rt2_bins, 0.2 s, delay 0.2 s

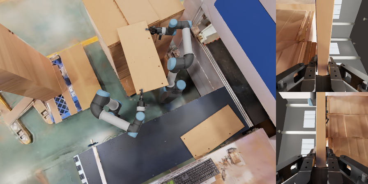R -71 -32 498, -88 47 0, 1 0 -100, 18. L -646 294 494, -49 -87 -1, -1 0 100, 17. Camera 196 -194 1941, -18 8 -98, 42 91 0

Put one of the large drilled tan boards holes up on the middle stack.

0 127 128 127 128 128 128 255 127 128 126 128 128 128 255
